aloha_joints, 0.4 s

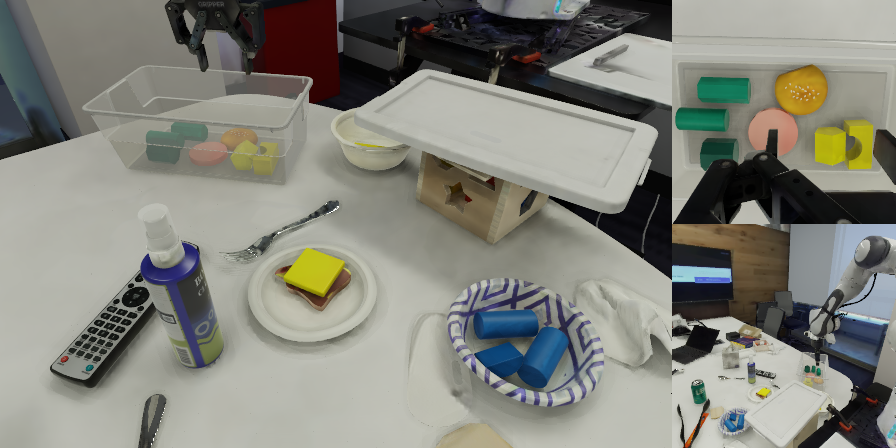R joints -32 35 10 -120 -26 150 -40, 513 -211 151, -9 -8 -99, -62 78 -1, 71. Camera 844 420 405, -51 -57 -65, -74 67 0
[-0.560, 0.617, 0.172, -2.098, -0.452, 2.618, -0.701, 0.81]

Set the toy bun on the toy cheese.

[-0.584, 0.616, 0.168, -2.096, -0.461, 2.600, -0.760, 0.81]
